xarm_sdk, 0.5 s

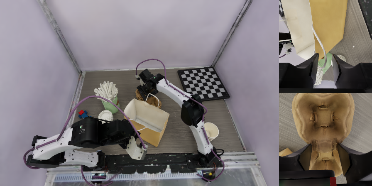R 407 3 91, 34 21 -92, 54 -84 0, 60. L 86 103 310, 27 -55 -79, -71 44 -54, 32. Camera -138 49 940, 56 1 -83, -2 -100 -3
right.set_servo_cartesian([406.7, 2.9, 91.0, 179.8, -23.7, 32.5])
right.set_gripper_position(584)
left.set_servo_cartesian([86.3, 103.4, 310.2, -145.5, -15.8, -132.3])
left.set_gripper_position(312)

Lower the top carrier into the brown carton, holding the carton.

right.set_gripper_position(341)
left.set_servo_cartesian([86.1, 103.3, 310.1, -145.5, -15.8, -132.5])
left.set_gripper_position(33)
